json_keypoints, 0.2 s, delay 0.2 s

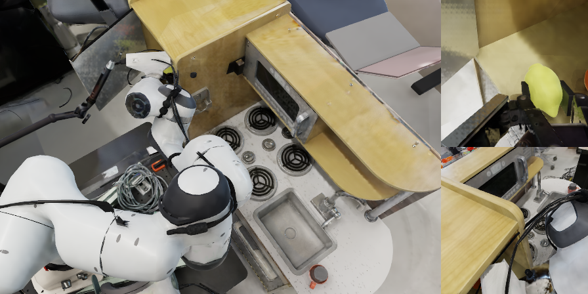R 456 400 222, 49 62 -61, 84 -53 13, 35. Camera 231 -318 1149, 23 38 -90, 86 -51 0
{"arm": {"points": [398.1, 325.2, 295.9, 433.2, 414.7, 218.9, 479.6, 385.5, 226.0]}}

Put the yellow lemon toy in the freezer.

{"arm": {"points": [415.1, 341.6, 281.9, 472.0, 417.7, 207.9, 488.1, 405.5, 210.6]}}
